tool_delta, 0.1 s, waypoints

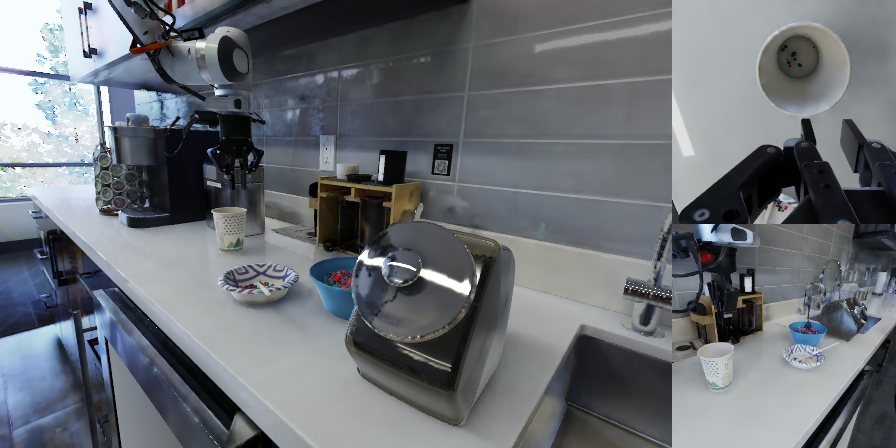R -241 100 854, 0 100 -1, 80 0 60, 26. Camera 280, 1 22 98, 100 -3 0

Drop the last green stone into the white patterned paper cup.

R499501500500501501501
